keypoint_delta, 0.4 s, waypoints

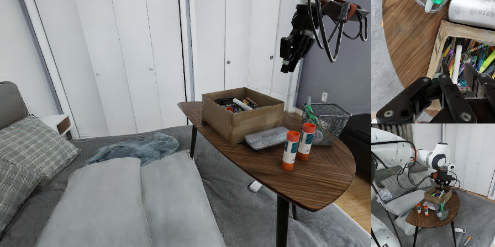R 308 118 614, -15 98 14, -84 -5 -54, 27. Camera 335, -3 42 91, 100 6 0

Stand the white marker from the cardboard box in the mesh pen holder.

R365551645549501448537506449
